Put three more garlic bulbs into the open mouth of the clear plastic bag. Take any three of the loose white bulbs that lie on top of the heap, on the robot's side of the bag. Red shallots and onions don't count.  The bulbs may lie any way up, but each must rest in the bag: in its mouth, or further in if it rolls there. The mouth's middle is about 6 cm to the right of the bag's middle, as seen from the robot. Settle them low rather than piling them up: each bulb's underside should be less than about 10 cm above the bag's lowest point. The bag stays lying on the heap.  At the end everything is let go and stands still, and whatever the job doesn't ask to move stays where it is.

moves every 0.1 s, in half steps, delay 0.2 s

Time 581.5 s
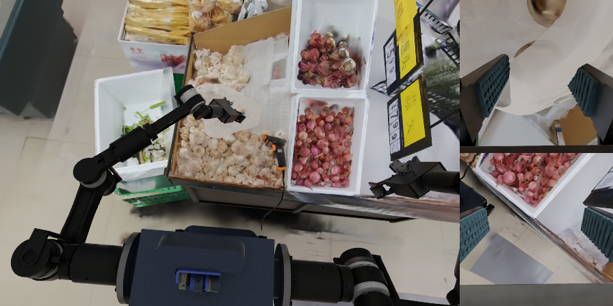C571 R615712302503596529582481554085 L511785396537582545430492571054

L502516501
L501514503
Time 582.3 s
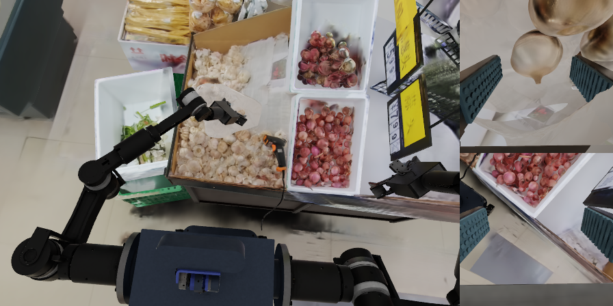C571 R615712302503596529582481554085 L512789396537582545430493571068

hold
L493478493
L487456484
L479436478
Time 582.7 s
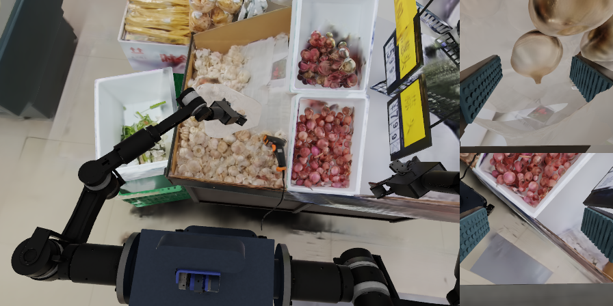C571 R615712302503596529582481554085 L511786394537582544431493572068

L474424475
L474426478502500501516
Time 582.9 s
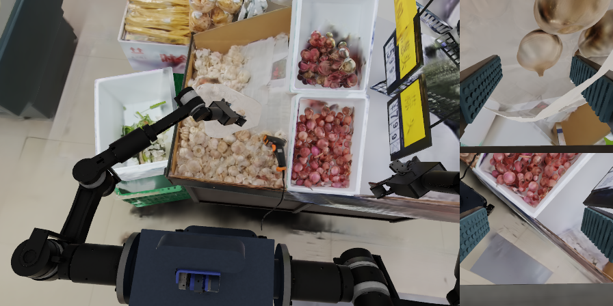C571 R615712302503596529582481554085 L509779391537582544431493572068

L477432477502500501516
L486462488500500500513
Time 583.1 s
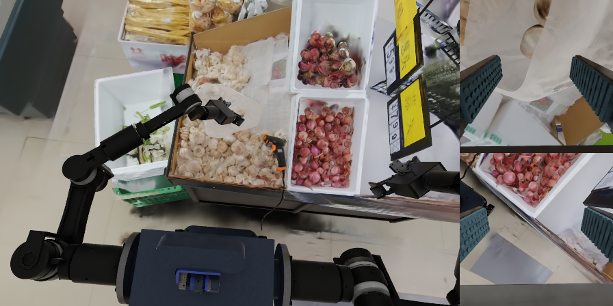C571 R615712302503596529582481554085 L506771388537582544431493572075

L496492499500498500505
hold
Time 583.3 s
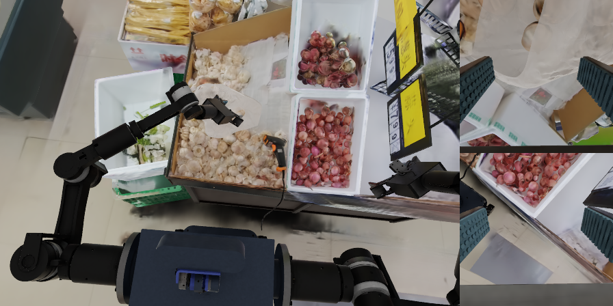C571 R615712302503596529582481554085 L506767388537581545430492571083

hold
L488512489494498501500
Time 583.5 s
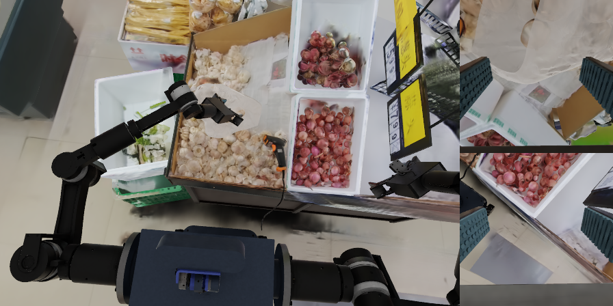C571 R615712302503596529582481554085 L505767388537581545430492571083

L459544458482488505500
L421580417468476508500
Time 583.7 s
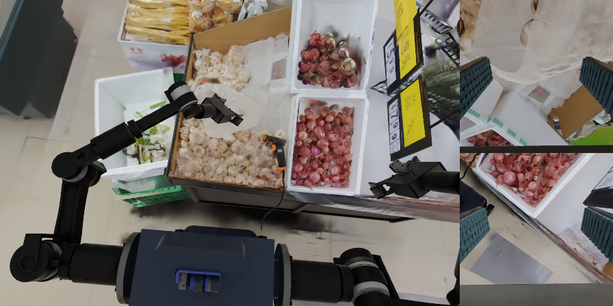C571 R615712302503596529582481554085 L504768387536582544430493571083

L390600384461470512500
L371602362458466515500
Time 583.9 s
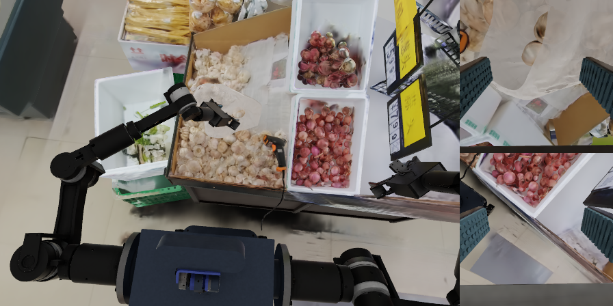C571 R615712302503596529582481554085 L493780375528590534421501562083

L364590355460464519500
L373572363465466520500
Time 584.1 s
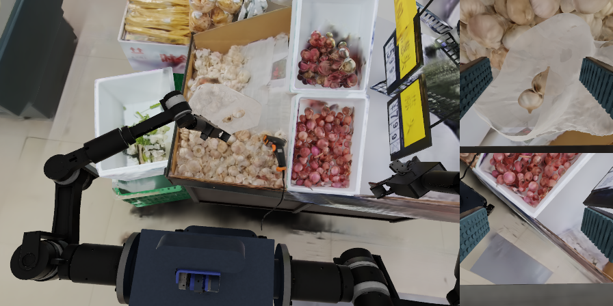C571 R615712302503596529582481554085 L483788363521594525415505553083

L398548387473474518500
L435526432485486512500
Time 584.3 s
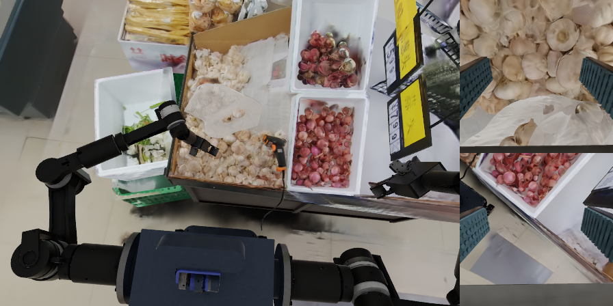C571 R615712302503596529582481554085 L466798345509599512408504538083

L477510477495496504500
L497502498
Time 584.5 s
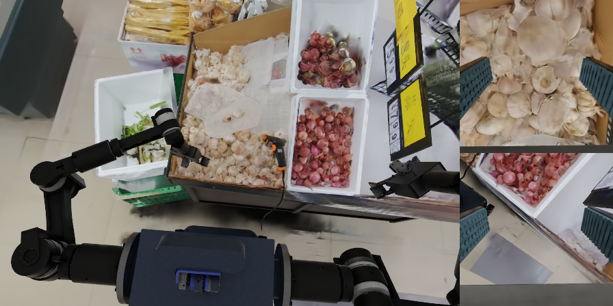C571 R615712302503596529582481554085 L461800340506599508406502535083

hold
hold
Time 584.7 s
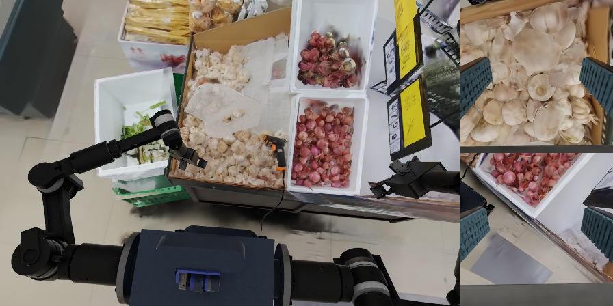C571 R615712302503596529582481554085 L461800339506600508406502534083

hold
L500512500
L500524500
L502526501
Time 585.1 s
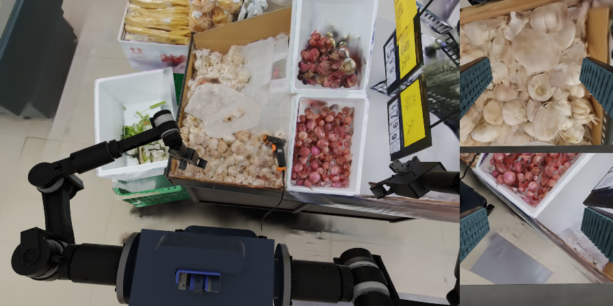C571 R615712302503596529582481554085 L460802339505600508406502534083

L502526501
L502522501501498503500
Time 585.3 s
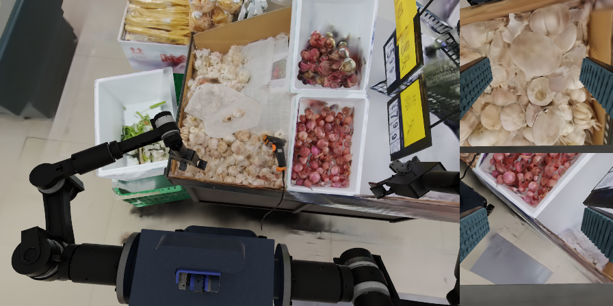C571 R615712302503596529582481554085 L461804339505600508406502534083

L500516500
L501514498
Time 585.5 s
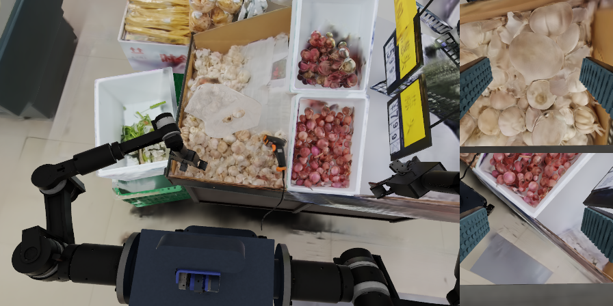C571 R615712302503596529582481554085 L461806339505600508406502533083

L501514503
L502514501
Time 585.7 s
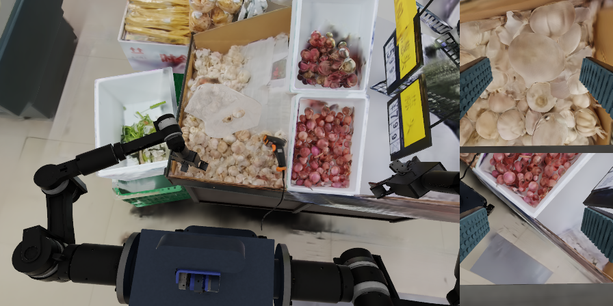C571 R615712302503596529582481554085 L461808339504600508406501533083

L500514500
L500514500
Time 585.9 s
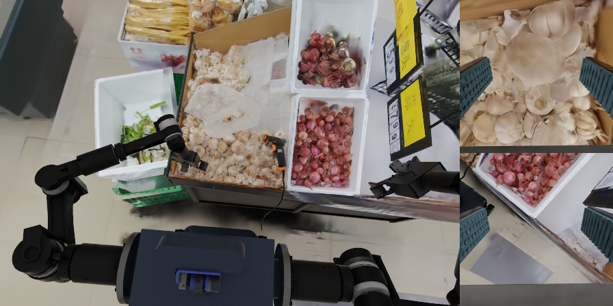C571 R615712302503596529582481554085 L461809339504600508406501533083

L502514501
L502512501
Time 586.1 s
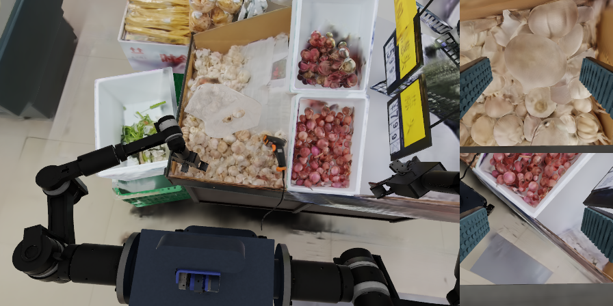C571 R615712302503596529582481554085 L461811340504600508406501533083

L502510501
L499510502
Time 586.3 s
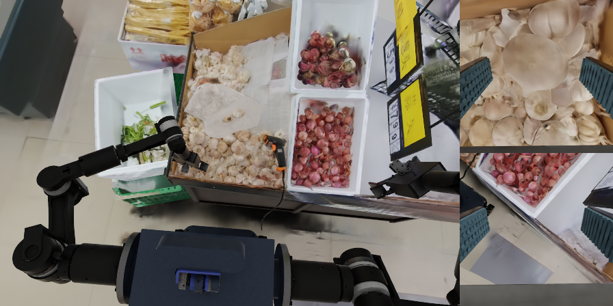C571 R615712302503596529582481554085 L461812340504600508406501533083

L500508500
L502508501
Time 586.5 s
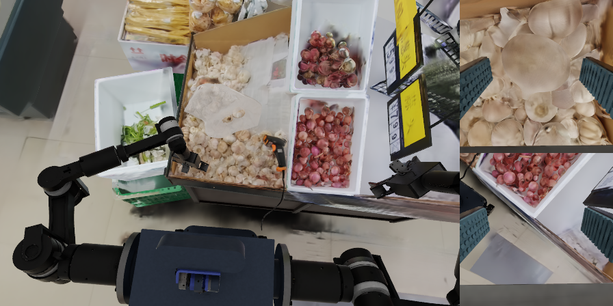C571 R615712302503596529582481554085 L461813340504600508406501533083

L502510501
L500506500500500500495
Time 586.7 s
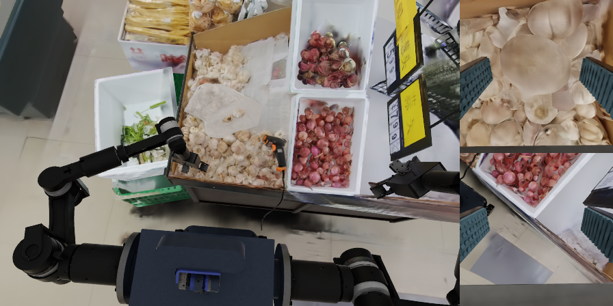C571 R615712302503596529582481554085 L461814340504600508406501533083

L500502500500500500495
L500500500500502500495
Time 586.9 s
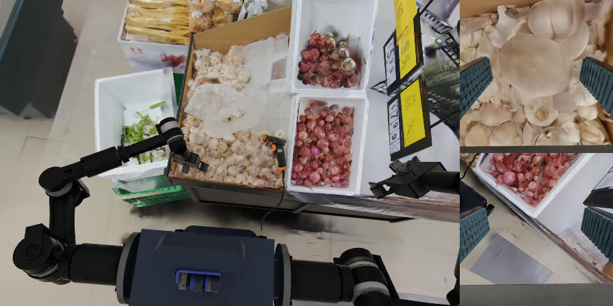C571 R615712302503596529582481554085 L461815340504600508406501533081

L500500500500502500492
L500500500500500500492
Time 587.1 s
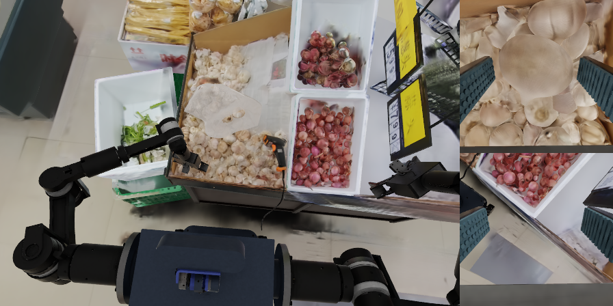C571 R615712302503596529582481554085 L461815340504600508406501534077

L500500500500500500492
L500500500500500500492
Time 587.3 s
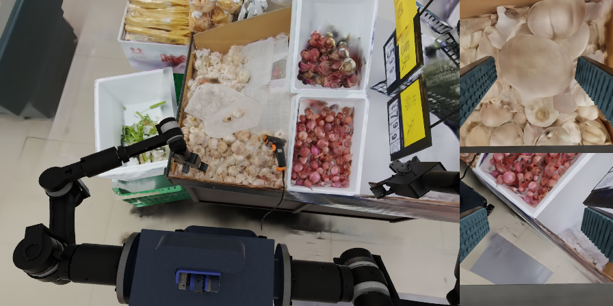C571 R615712302503596529582481554085 L461815340504600508406501534069

L500500500500500500492
L499500502500500500495
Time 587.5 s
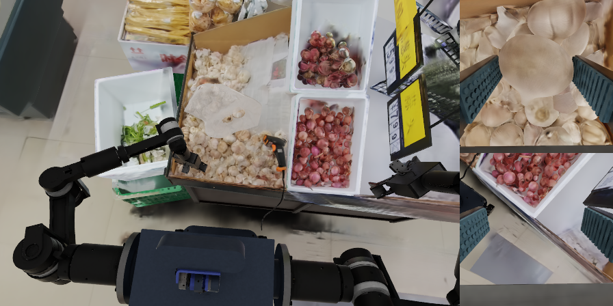C571 R615712302503596529582481554085 L461815340504600508406501534068

L500500500500500500495
L503482502500500500506
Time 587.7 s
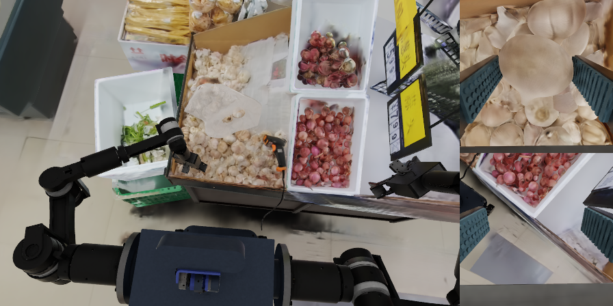C571 R615712302503596529582481554085 L461815340504600508406501534067

L505464503
L506440506
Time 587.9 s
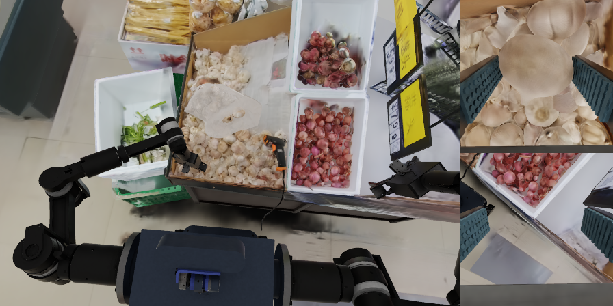C571 R615712302503596529582481554085 L461814340504600508406501533067

L507422507
L512430511507488490500
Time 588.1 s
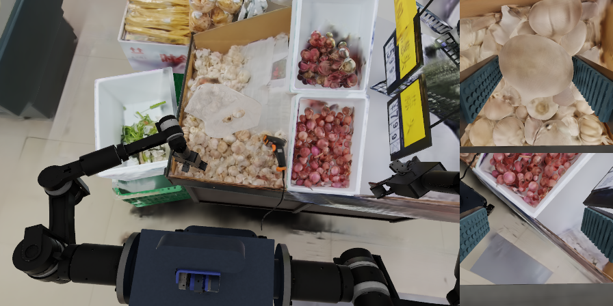C571 R615712302503596529582481554085 L462808340504600507406501534067

L514442512511476481500
L518446517512474479500
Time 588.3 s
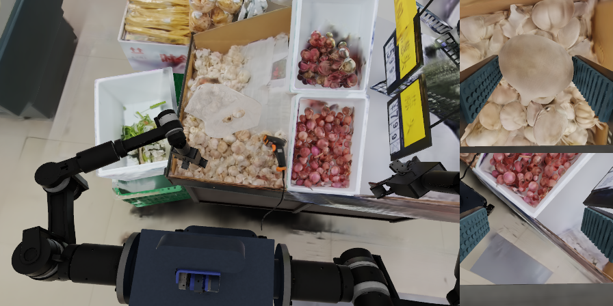C571 R615712302503596529582481554085 L464798341509599511404505527067

L524444521515474478500
L533442527515476478500
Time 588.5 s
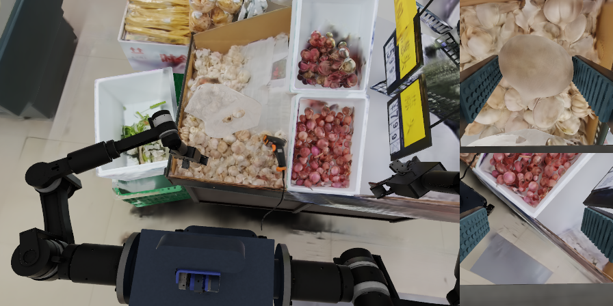C571 R615712302503596529582481554085 L466794343514598515403511520067

L539442531513476480500
L547440537513474480500
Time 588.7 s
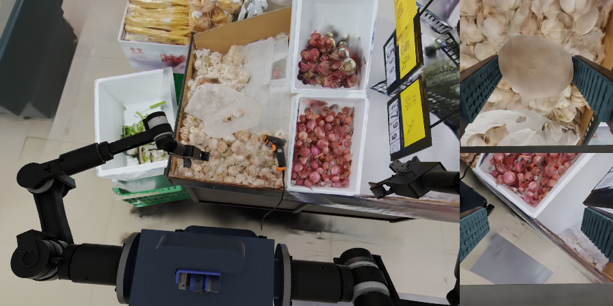C571 R615712302503596529582481554085 L470786346521595523402520509067

L555438540513476480500
L532466524508488488500
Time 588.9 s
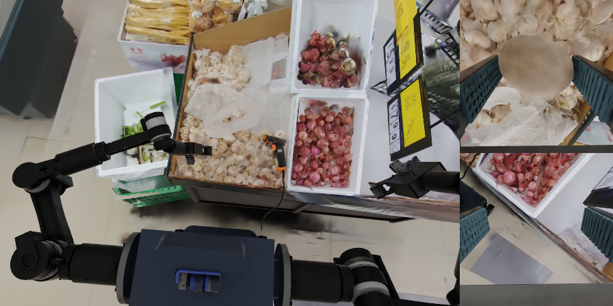C571 R615712302503596529582481554085 L474781349525593529403525501067

L507492504
hold
